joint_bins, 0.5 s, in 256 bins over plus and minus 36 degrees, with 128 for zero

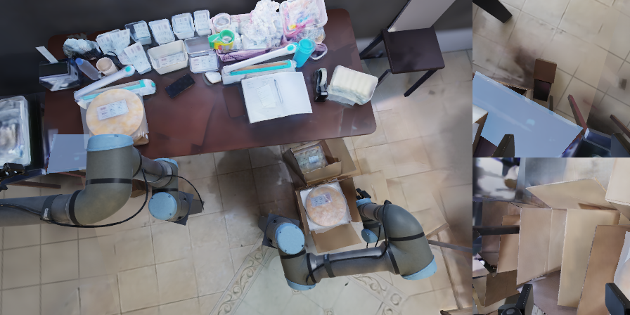R joints -151 -154 -103 -20 140 -15, 324 -732 -207, 65 41 -65, -48 -44 -76, 68. L joints 18 -94 -84 -92 89 238, -29 819 339, 0 -1 -100, -77 64 0, 88. Camera 81 -27 1258, 19 5 -98, 24 -97 0

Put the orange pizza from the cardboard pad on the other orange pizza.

194 192 101 132 138 166 199 128 128 128 128 128 128 255
